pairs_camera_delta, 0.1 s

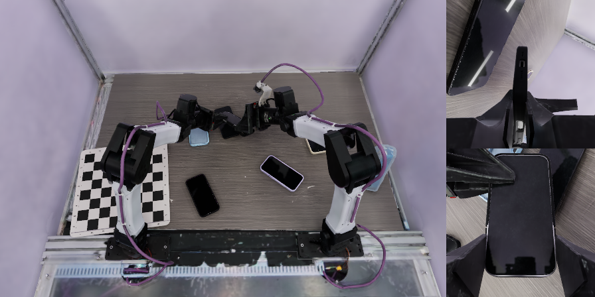R 77 -87 1031, -76 -11 64, 64 -27 72, 75. L -2 -116 1063, 58 -26 77, 20 -87 -45, 11. Camera 953, -2 -48 -87

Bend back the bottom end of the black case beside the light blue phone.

R: position x=-2 y=+8 z=-2 rotation rx=-0.2 ry=-0.5 rz=-2.0 grip=-16 | L: position x=+3 y=-7 z=-13 rotation rx=+1.1 ry=+2.2 rz=-0.2 grip=-11
